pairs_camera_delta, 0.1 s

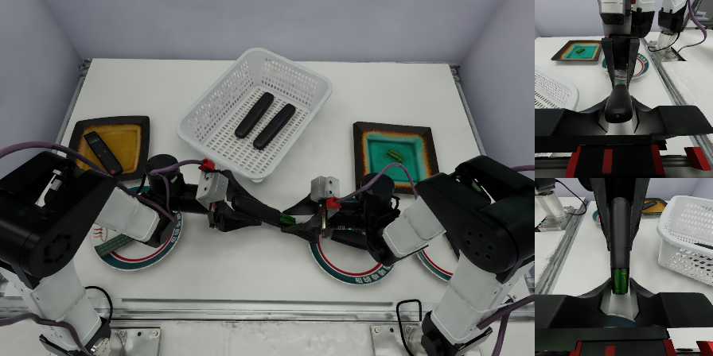R 44 92 692, -99 0 17, 8 -88 47, 33. L -23 69 662, 99 10 2, -8 88 -47, 35. Camera 707, 1 -47 -88

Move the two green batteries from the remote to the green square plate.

R: grip=-33 | L: grip=+25
